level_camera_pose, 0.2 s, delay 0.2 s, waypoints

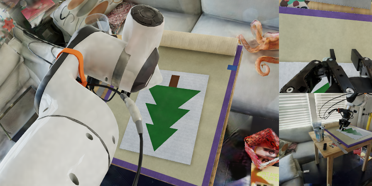R -190 658 449, -37 92 12, 27 -1 96, 34. Camera 724, -19 82 54, 97 22 0
R453664362463592512527499596034

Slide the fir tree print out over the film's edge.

R452667359460590515537500593035
